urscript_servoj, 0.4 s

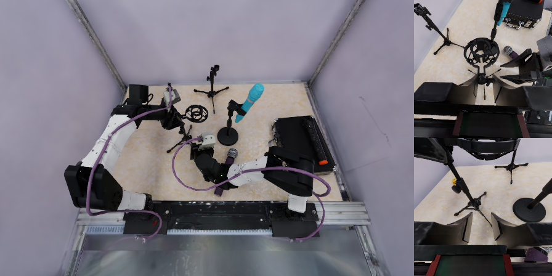R joints 71 108 51 43 53 21, 271 90 119, 94 30 -17, 27 -95 -17, 46. L joints -6 82 71 -39 50 41, 335 155 228, 32 -81 -49, -92 -38 3, 37. Camera -109 18 862, 49 4 -87, 1 -100 -4
servoj([1.2372, 1.8928, 0.8905, 0.7556, 0.9170, 0.3630]) # right
rq_move(125) # right
servoj([-0.1124, 1.4300, 1.2439, -0.6755, 0.8760, 0.7083]) # left
rq_move(149) # left

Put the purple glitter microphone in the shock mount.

servoj([1.2336, 1.7151, 0.9823, -0.1358, 0.8899, 0.9412]) # right
rq_move(111) # right
servoj([-0.1155, 1.4190, 1.2313, -0.6504, 0.8650, 0.7164]) # left
rq_move(211) # left
